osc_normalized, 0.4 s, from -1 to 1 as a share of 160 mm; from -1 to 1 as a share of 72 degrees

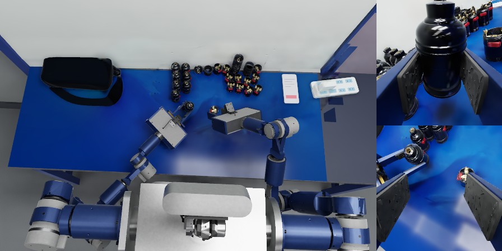R 413 -64 166, 43 47 -77, 42 -86 -29, 54. L 468 51 75, 78 -59 -20, -62 -70 -36, 35. Camera 1 37 1297, 30 0 -95, 5 -100 1

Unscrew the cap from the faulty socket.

[0.006, 0.046, -0.016, 0.000, 0.000, 0.000, -0.26, -0.035, -0.118, 0.028, 0.080, -0.053, -0.023, 1.00]
